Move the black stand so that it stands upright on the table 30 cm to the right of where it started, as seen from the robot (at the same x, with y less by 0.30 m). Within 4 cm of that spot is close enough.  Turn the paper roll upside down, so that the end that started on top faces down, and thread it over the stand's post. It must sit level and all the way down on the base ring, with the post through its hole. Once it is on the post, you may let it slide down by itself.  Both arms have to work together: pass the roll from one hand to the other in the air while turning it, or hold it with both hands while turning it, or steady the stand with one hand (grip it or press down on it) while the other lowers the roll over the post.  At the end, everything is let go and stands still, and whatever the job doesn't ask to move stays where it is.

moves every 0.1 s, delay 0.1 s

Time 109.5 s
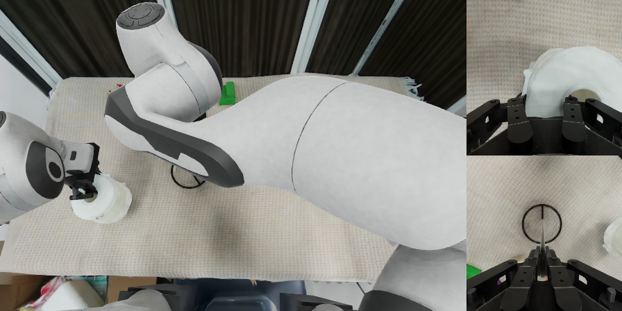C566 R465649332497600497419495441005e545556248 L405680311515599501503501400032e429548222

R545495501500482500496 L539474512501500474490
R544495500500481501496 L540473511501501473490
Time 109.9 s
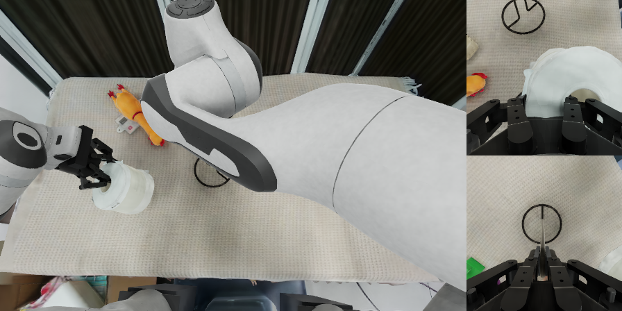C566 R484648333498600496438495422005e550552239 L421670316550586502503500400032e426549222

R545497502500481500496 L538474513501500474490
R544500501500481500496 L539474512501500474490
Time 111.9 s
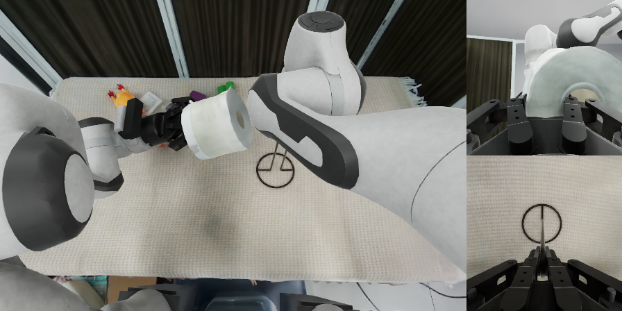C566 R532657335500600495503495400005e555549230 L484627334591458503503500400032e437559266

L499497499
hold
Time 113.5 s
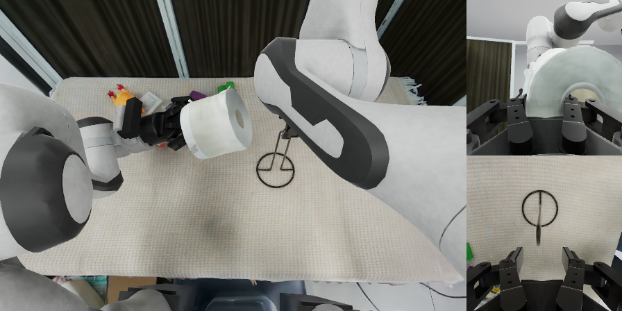C566 R528642334485599495503495400054e555548222 L483626334591458503503500400032e437559266

R477478481500500527509
R478478483500500526500
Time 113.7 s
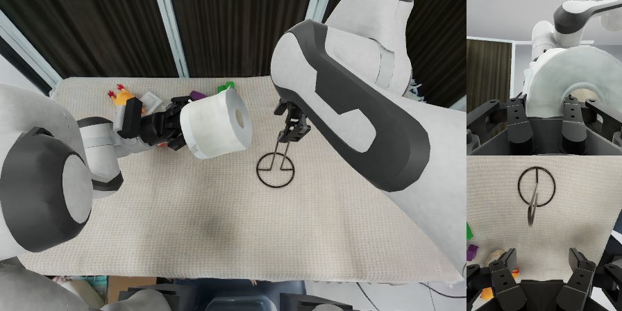C566 R524637330467594495504496400067e555548217 L483626334591458503503500400032e437559266

R479478483500501526500
R478477482500500526500
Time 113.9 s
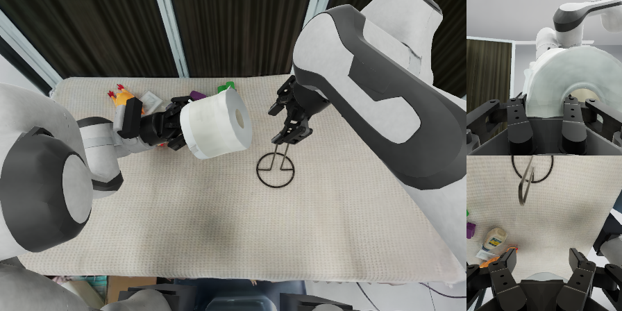C566 R519632327450586495504497400067e556548214 L483626334591458503503500400032e437559266

R479477483501500526500
R479477483501501526500
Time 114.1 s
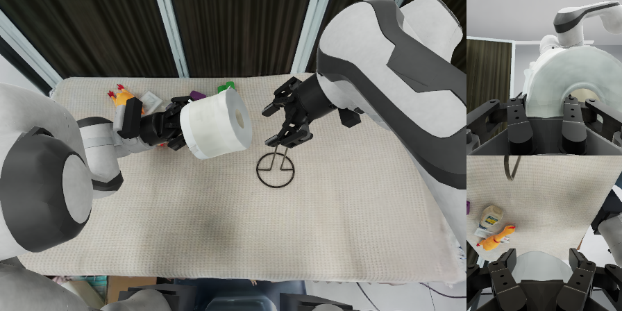C566 R515627324435575495504497400067e557548211 L483626334591458503503500400032e437559266

R480478484500501525500
R480478484500501524500
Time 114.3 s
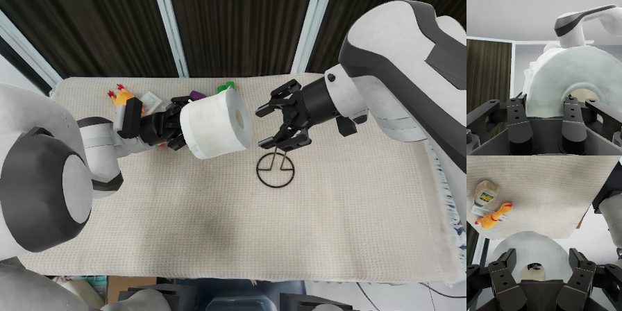C566 R510622320422562496504498400067e558548208 L483626334591458503503500400032e437559266

R486484489501500518500
R491490492501500512500
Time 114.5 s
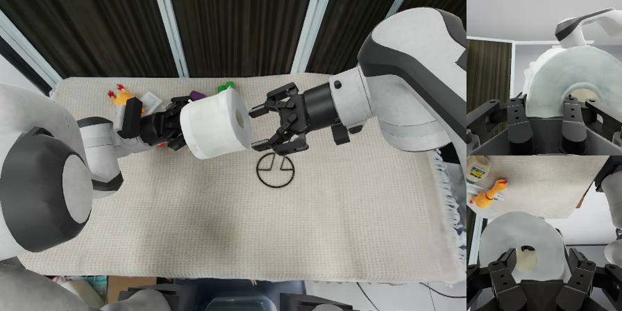C566 R507618317413549496504499400067e559548207 L483626334591458503503500400032e437559266

R496495497500500505500
R498498499
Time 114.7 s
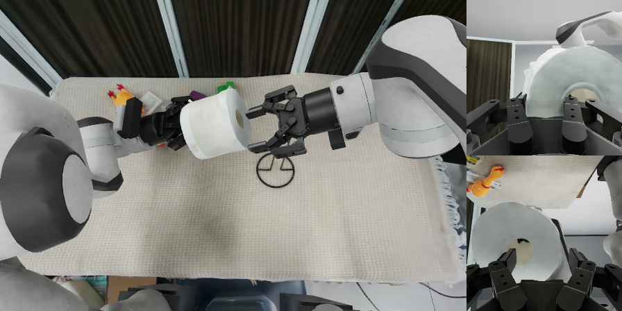C566 R505617316410543496504499400067e559549206 L483626334591458503503500400032e437559266

hold
hold
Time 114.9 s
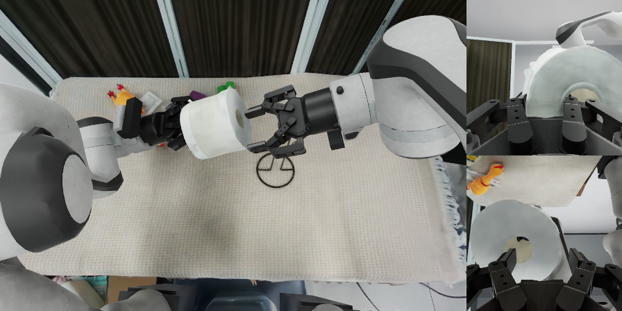C566 R505617316410543496504499400067e559549206 L483626334591458503503500400032e437559266

hold
R496500499
R492501498501501500500
R482504498
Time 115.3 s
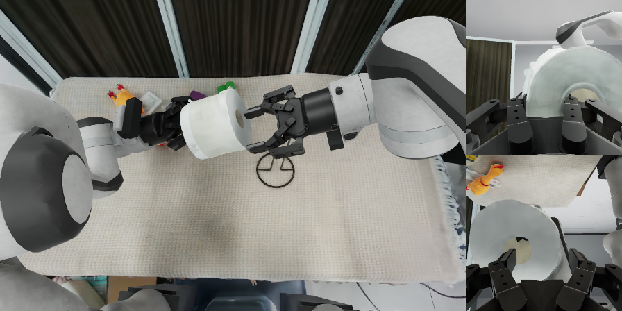C566 R504617316410543496504500400067e559549206 L483626334591458503503500400032e437559266

R475508497
R473511499
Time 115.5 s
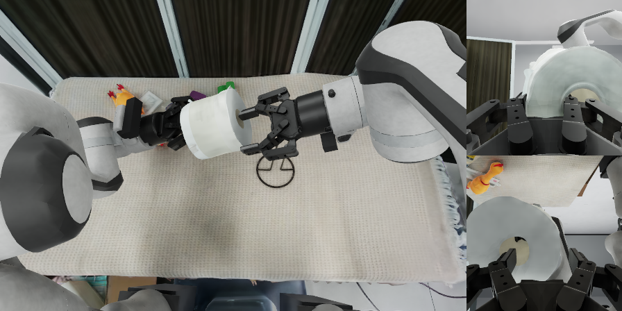C566 R500618315410543497504500400067e559549205 L483626334591458503503500400032e437559266

R476512501
R485508501500501501460
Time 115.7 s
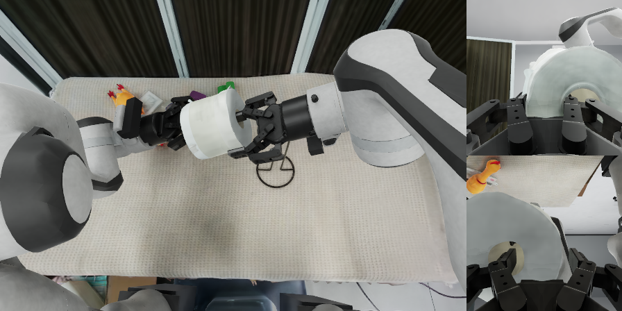C566 R495620315410543497503500400067e558549205 L483626334591458503503500400032e437559266

R490504501500501501460
R495501501501501501460
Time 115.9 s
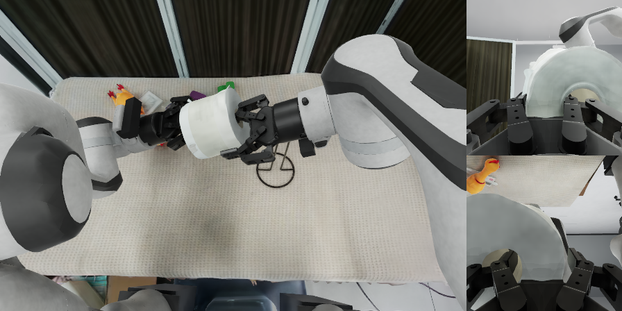C566 R492622315410543497503500400059e558549206 L483626334591458503503500400032e437559266

R498500500501500500460
R498500499500500500460
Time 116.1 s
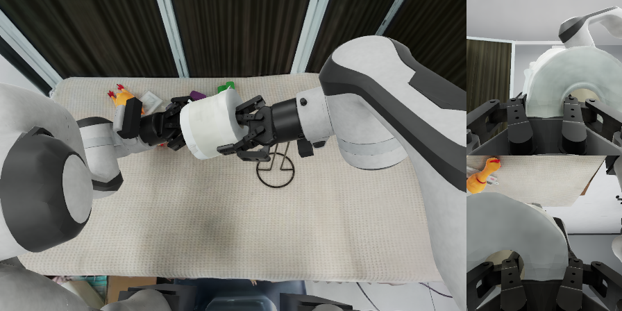C566 R491622315409542498502500400041e558549206 L483626333591458503503500400032e437559266

R499500500500500500463
R498500500500500500467
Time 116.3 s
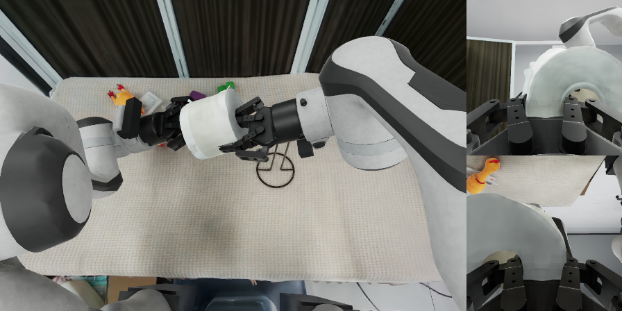C566 R491622315409542498502500400033e558549206 L483626334591458503503500400032e437559266

R498500500501500500467
R498500500501500500467
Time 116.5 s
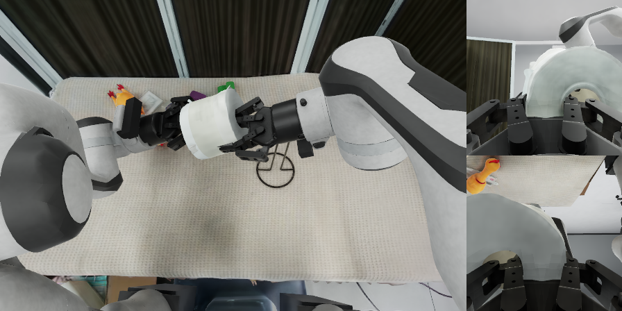C566 R491622315410543498502500400032e558549206 L483626334591458503503500400032e437559266

hold
hold
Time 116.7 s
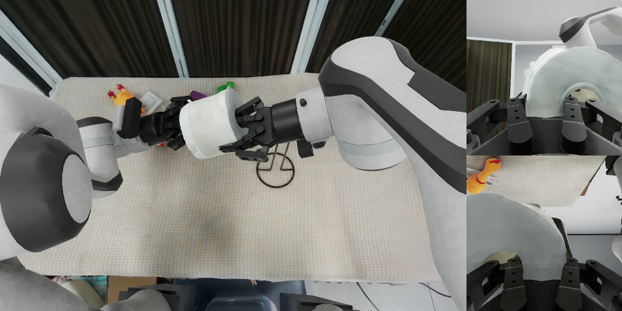C566 R491622315410543498502500400032e558549206 L483626334591458503503500400032e437559266

hold
L501501500500500500530
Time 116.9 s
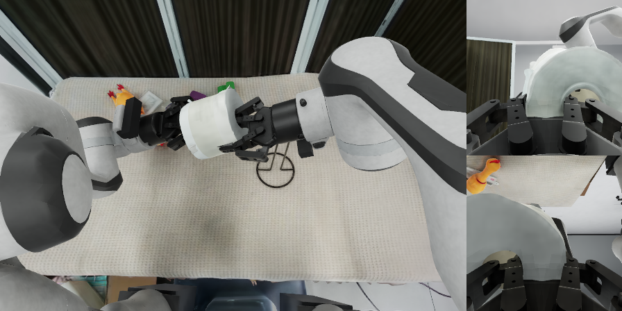C566 R491622315410543498502500400032e558549206 L483626334591458503503500400032e437559266

L501501500500500500530
L501501500500500500530
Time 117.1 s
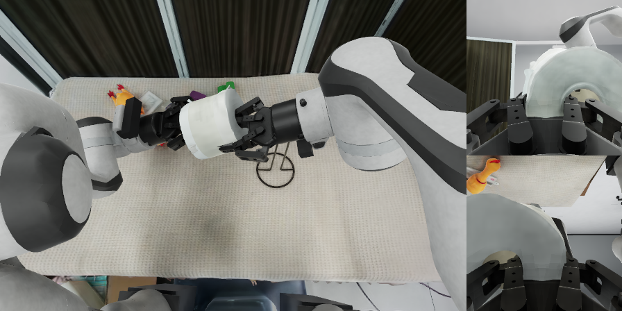C566 R491622315410543498502501400032e558549206 L483626334591458503503500400036e437559266

L500501501501500500523
R503498501 L498501501501499501515
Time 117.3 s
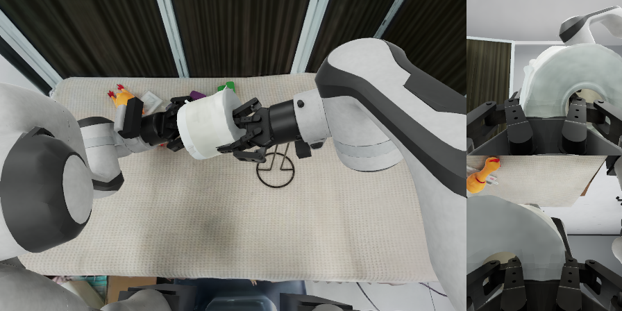C566 R490622315410543498503501400032e558549206 L484626333591458502502500400051e437559266

R503499501 L498501501500500500507
R502499501
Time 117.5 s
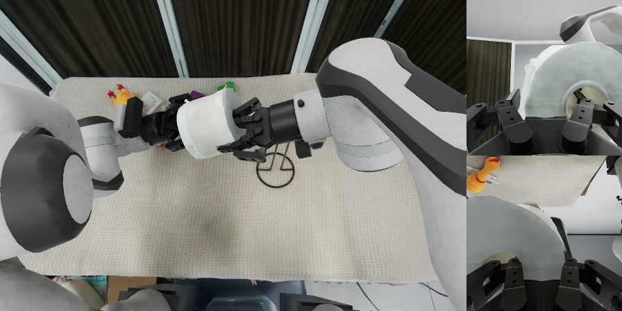C566 R491622315409542498502501400031e558549206 L484626334591458503503500400062e437559266

hold
hold
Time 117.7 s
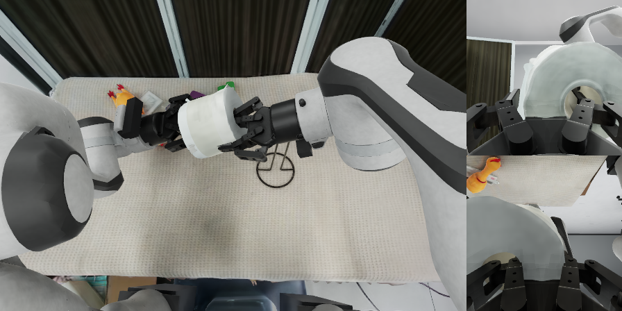C566 R491622315409542498502501400031e558549206 L484627334590458503503500400062e437559266

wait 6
R501500500 L499500500
hold
R505499500500500499490 L496501499
R508497501500500498490 L494503499
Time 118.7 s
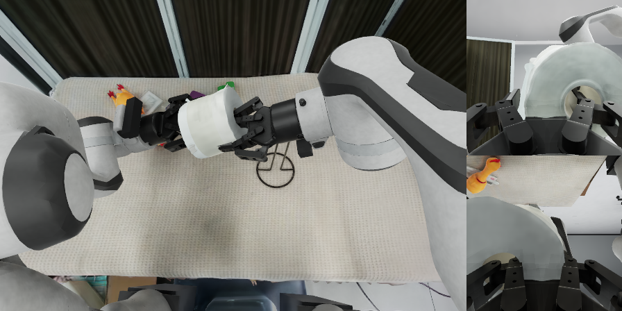C566 R491622315410543498502500400031e558549206 L483627334591458502503500400062e437559266

R516497503500500491490 L488505499
R522497505501500484490 L484507500
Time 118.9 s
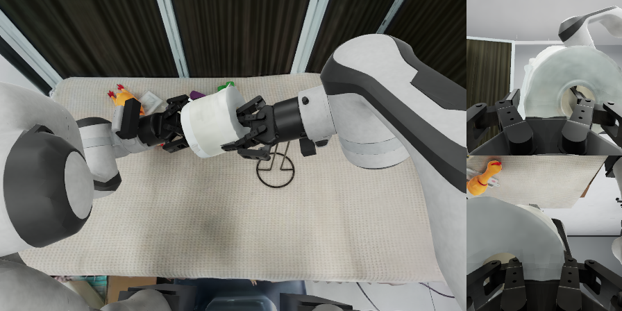C566 R494622316411546498502500400031e558549206 L482627333591458502503500400062e436560267

R525498507502500478490 L482508500
R527501508502501476490 L481507499500500500500
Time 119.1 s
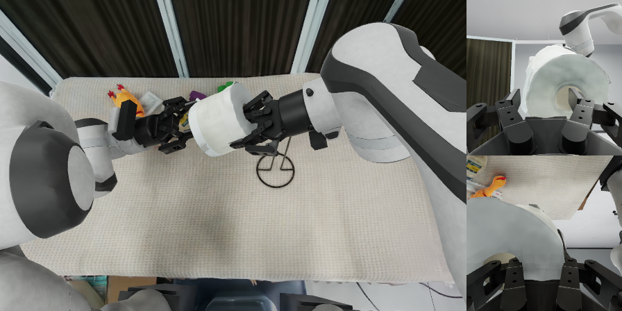C566 R498621317418557498503501400031e557549204 L478629334591458503503500400062e435561269

R526502508501501475490 L484508499500500503500
R526500509501501475490 L487507500500500505500
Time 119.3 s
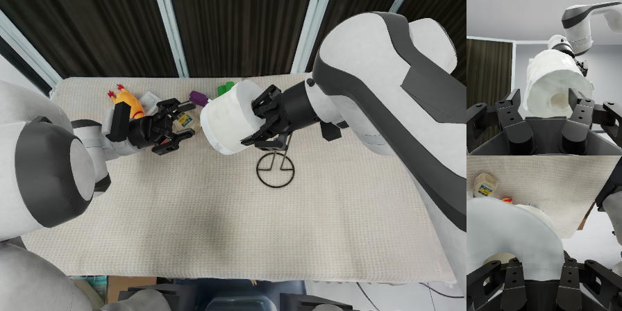C566 R504621318429571499503501400031e556549202 L474631333591458503503500400062e434562270

R527500509502500475490 L489507501500500508500
R528501509502500476490 L490507501500500509500
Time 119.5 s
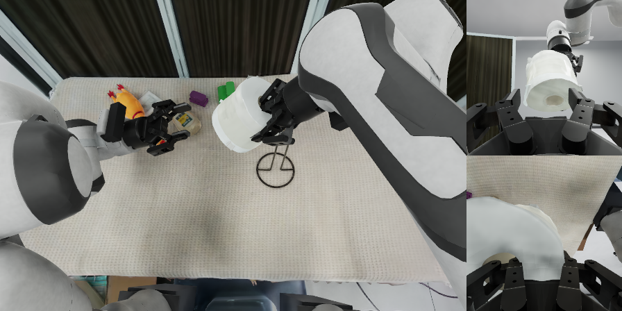C566 R510621320444583500503502400031e555549202 L472633334593462503503500400062e434562270

R531504509501501475490 L491506500500500509500
R532505510501501475490 L491506500499500509500
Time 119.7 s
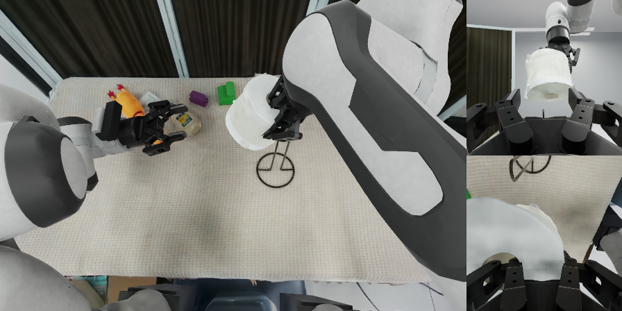C566 R516622322459591501503503400031e553549202 L470634334595469503503500400062e433561269

R533506511502500476490 L491507501499500509500
R533506511502500478490 L491506501500500509500
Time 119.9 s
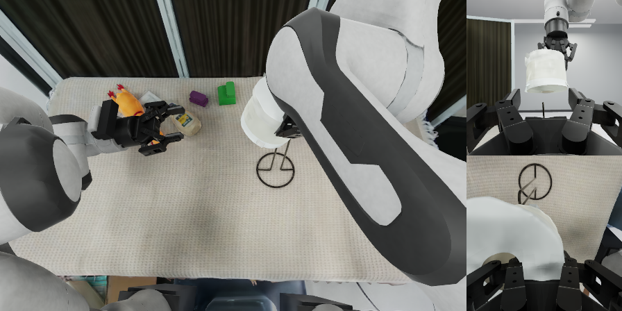C566 R523623324477597502503503400031e552549204 L468636334597475503503500400062e432560267

R524504508501501484490 L494504501500500506500
R515503506501500489490 L497502500499500504500
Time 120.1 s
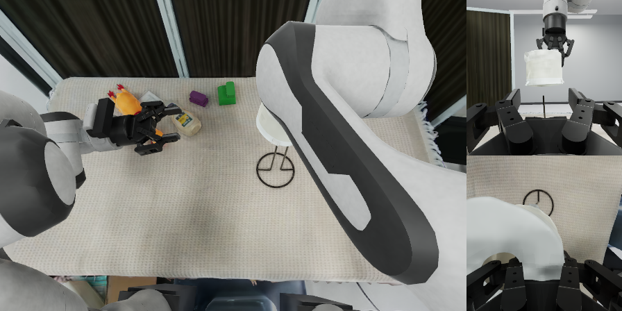C566 R530624326492600503503503400031e551549205 L466637334598480502503500400062e432559266

R505501503501500495490
hold
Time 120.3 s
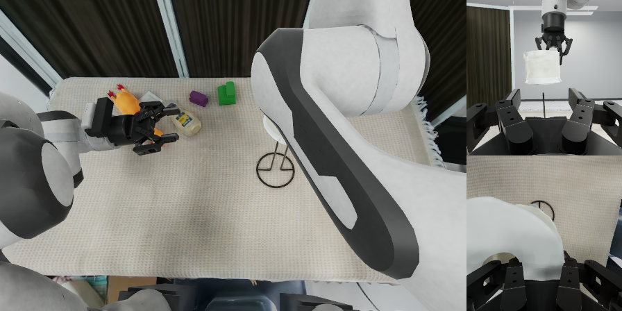C566 R532625327498600503503503400031e551549206 L465638334598482502502500400062e432559265

hold
hold
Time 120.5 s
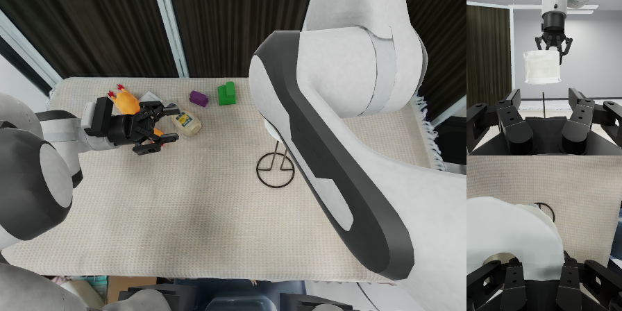C566 R532625327499600503503503400031e550549206 L465638334598483502502500400062e432558265

hold
hold
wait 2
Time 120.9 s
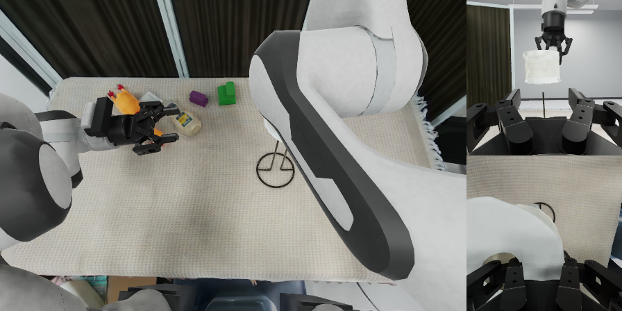C566 R532625327499600504503504400031e550549206 L465638334598483503503500400062e432558265

hold
R500502500
R501504500
R501510500
R501514500
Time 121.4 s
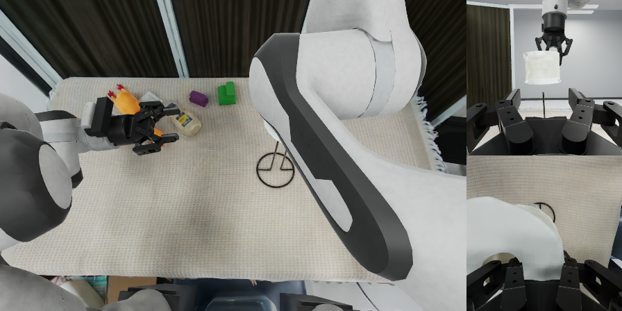C566 R532626327499600504503504400031e550549206 L465638334598483503503500400062e432558265

R500519500
R499521501
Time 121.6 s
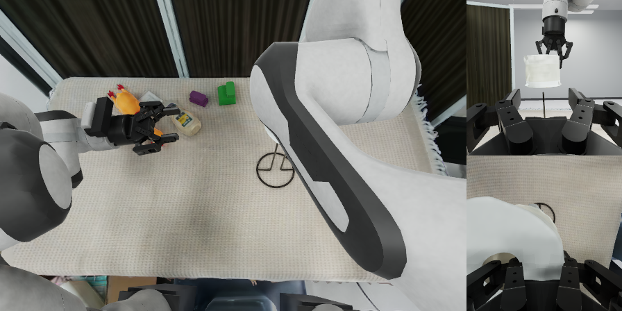C566 R533629326499600504503504400031e550549206 L465638334598483503503500400062e432558264

R499523501
R499525501
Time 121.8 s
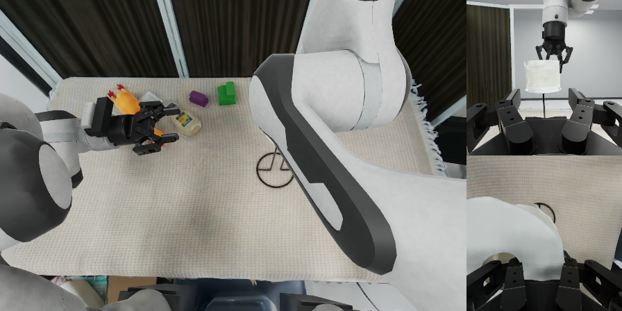C566 R533634327499600504503504400031e550549207 L465638334598483503503500400062e432558264

R499526501
R499527501
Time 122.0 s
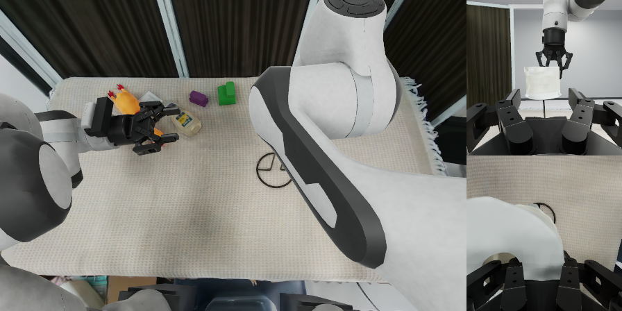C566 R533639327499600504503504400031e551549208 L465638334598483503503500400062e432558264

R499520501
R499513501
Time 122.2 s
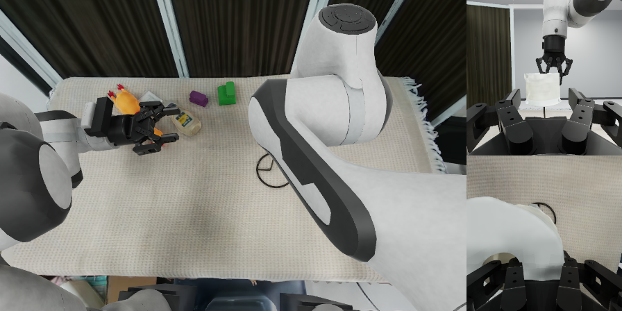C566 R532644327498600504503504400031e551549210 L465638334598483503503500400062e432558264

R499503501
hold
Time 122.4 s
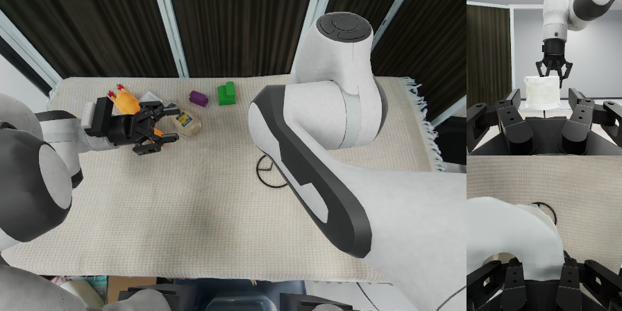C566 R532646327498600504503504400031e551549211 L465638334598483503503500400062e432558264

hold
hold
R500500500500499500531
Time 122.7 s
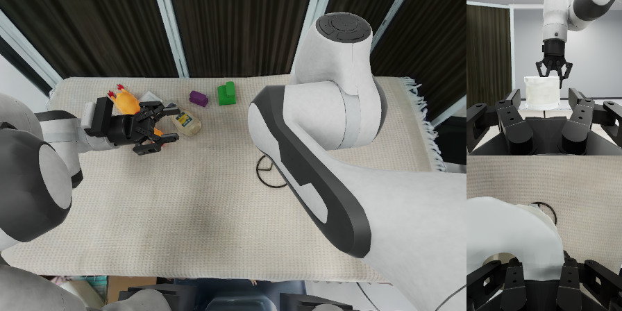C566 R532646327498600504503504400031e551549211 L465638334598483503503500400062e432558264

R500500500500499500531
R500500500499500500531
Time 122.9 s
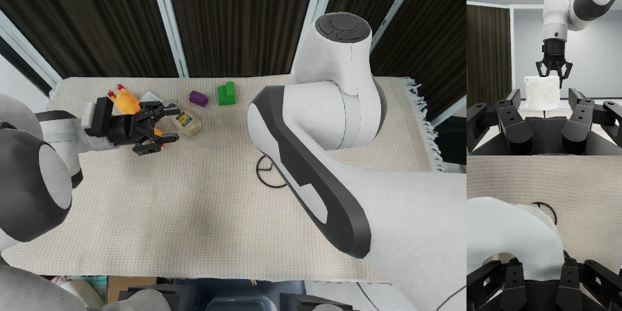C566 R532646327498600504503504400038e551549211 L465638334598483503503500400062e432558264

R500501500499500500523
R500500500500500500515
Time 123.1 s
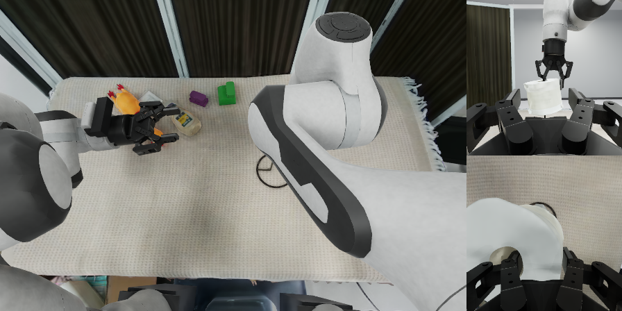C566 R532646327498600504503504400051e551549211 L465638334598483503503500400062e432558264

R500501499500500500507
hold
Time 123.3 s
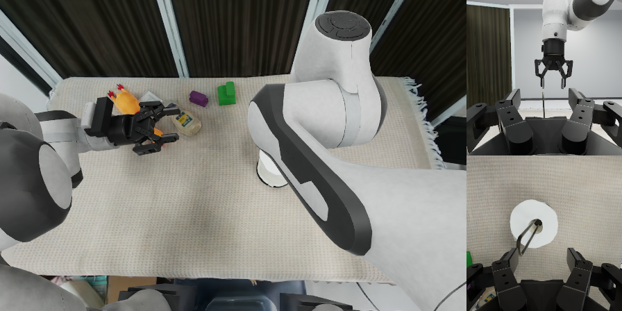C566 R532646327498600504503504400062e551549211 L465638334598483503503500400062e432558264

hold
hold
